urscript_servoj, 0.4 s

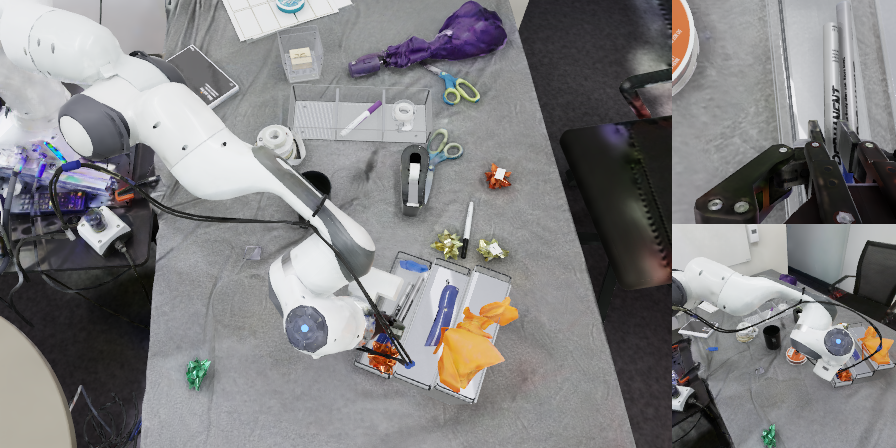R joints -32 76 -20 -48 59 119 50, 679 -454 35, 43 30 -85, 82 -53 23, 18. Camera 561 -820 1161, 3 46 -89, 100 -6 0
servoj([-0.5625, 1.3180, -0.3417, -0.8311, 1.0218, 2.0804, 0.8761])
rq_move(204)

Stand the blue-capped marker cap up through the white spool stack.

servoj([-0.5613, 1.3394, -0.3416, -0.8137, 1.0238, 2.0977, 0.8740])
rq_move(203)
